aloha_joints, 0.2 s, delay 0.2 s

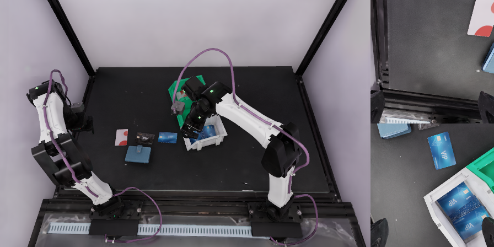R joints 45 109 104 -67 -12 -25, 283 21 192, 7 35 -93, 95 -31 -5, 86. L joints 30 95 88 -84 0 19, 251 445 186, -2 -1 -100, 17 -99 1, 87. Camera -170 11 970, 51 3 -86, 2 -100 -2
[0.518, 1.652, 1.534, -1.471, -0.004, 0.338, 1.00, 0.777, 1.909, 1.818, -1.169, -0.210, -0.440, 0.99]

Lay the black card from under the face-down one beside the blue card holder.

[0.518, 1.652, 1.534, -1.471, -0.004, 0.338, 1.00, 0.767, 1.874, 1.834, -1.156, -0.190, -0.437, 1.00]
